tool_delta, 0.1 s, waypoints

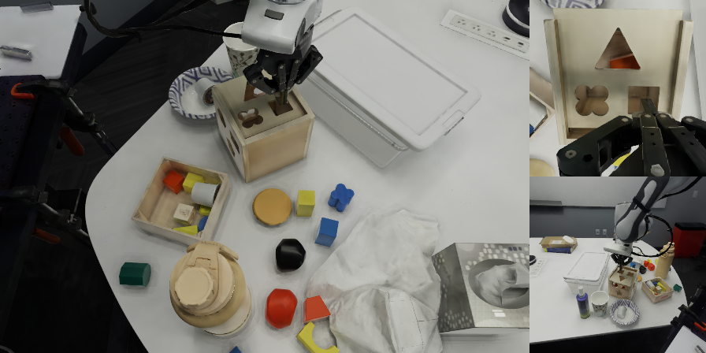R 27 456 392, -1 100 -1, 90 1 43, 0. Camera 612, 0 89 46, 100 0 0

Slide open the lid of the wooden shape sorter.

R506500527499501498500
